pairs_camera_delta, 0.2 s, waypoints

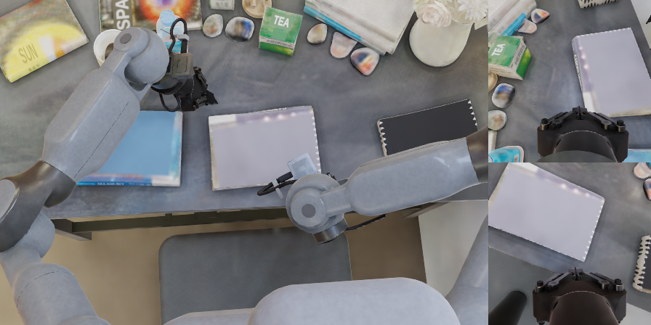R 147 54 1276, 9 -3 100, 88 -47 -9, 0. L -63 -129 1313, 45 18 88, -5 98 -18, 0. Camera 1325, 0 -20 -98

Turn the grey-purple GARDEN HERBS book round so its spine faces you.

R: position x=+4 y=+3 z=-2 rotation rx=-0.1 ry=+0.4 rz=-0.2 | L: position x=+6 y=-2 z=+0 rotation rx=-0.1 ry=+0.2 rz=+0.1
